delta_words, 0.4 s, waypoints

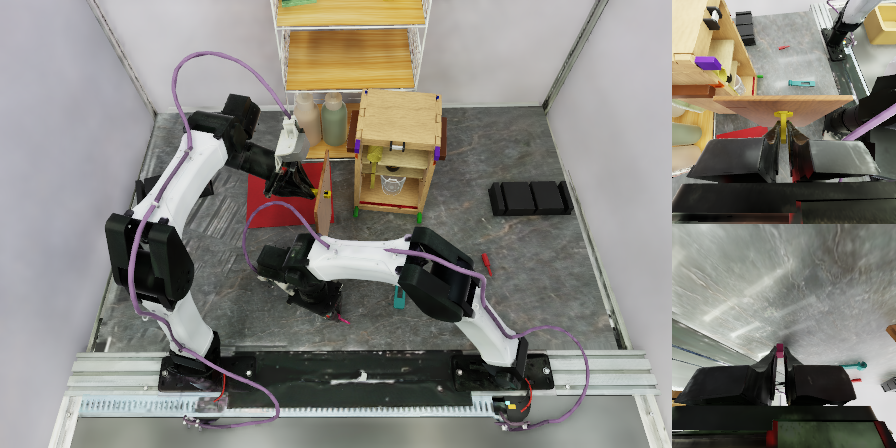R -31 941 313, 5 100 -1, 45 -1 89, 9. L -68 724 493, 90 42 -13, -14 0 -99, 8. Camera 955, -2 87 50, 100 3 0

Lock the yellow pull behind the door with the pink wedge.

R left 12 up 97 away 7 tipaway 5 ccw 5 tipleft 13 close 9 L right 0 close 8
